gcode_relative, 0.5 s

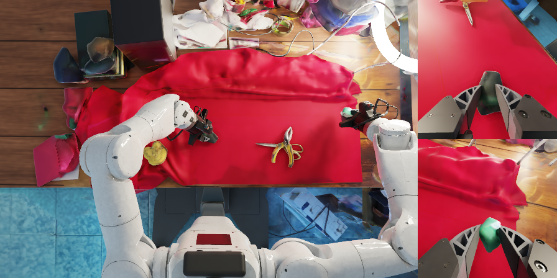R 436 -521 69, 43 12 -89, 26 -96 0, 30. L 354 20 27, -27 -46 -85, -92 39 8, 34. Camera 302 5 1123, 3 1 -100, 1 -100 -1

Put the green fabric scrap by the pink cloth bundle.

T1 G91 G1 X0.0 Y0.0 Z0.0 A0.0 B0.0 C0.0 S0.0
T2 G91 G1 X2.3 Y-0.2 Z23.3 A0.1 B0.1 C0.0 S0.0
